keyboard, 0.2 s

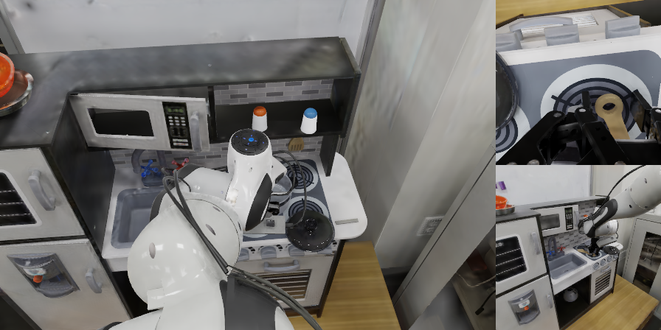R 6 847 579, 0 99 16, -100 0 3, 44. Camera 858, 0 74 67, 100 0 0

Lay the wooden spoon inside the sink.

> x40
